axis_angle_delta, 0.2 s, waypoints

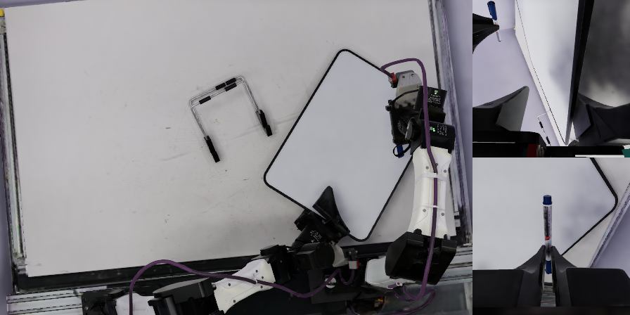R 354 -405 117, 29 5 -96, 10 -99 -2, 9. L 209 -218 82, 57 -64 -51, -36 35 -86, 66. Camera 258 -9 1520, 5 -1 -100, -11 -99 0

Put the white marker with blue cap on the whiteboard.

right position: 4.1 0.7 -4.4; rotation: -0.27 0.88 0.40 5.7; gripper: 0.0
left position: -2.3 4.9 -3.6; rotation: 0.87 0.49 0.06 11.2; gripper: 6.6
